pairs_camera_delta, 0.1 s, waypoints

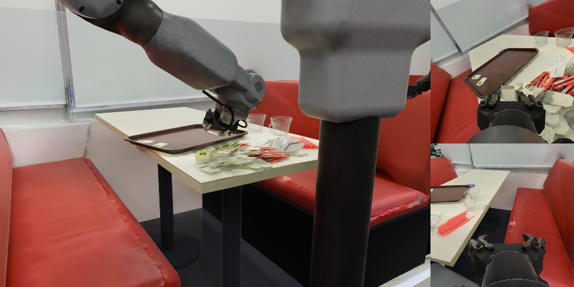R 622 -140 1223, -55 42 72, 73 -18 66, 89. L -7 -33 993, -23 25 94, 94 30 15, 39. Camera 288, -1 -97 -23

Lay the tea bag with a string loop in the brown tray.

L: position x=-11 y=-6 z=+9 rotation rx=-2.1 ry=+4.2 rz=+10.8 grip=-7
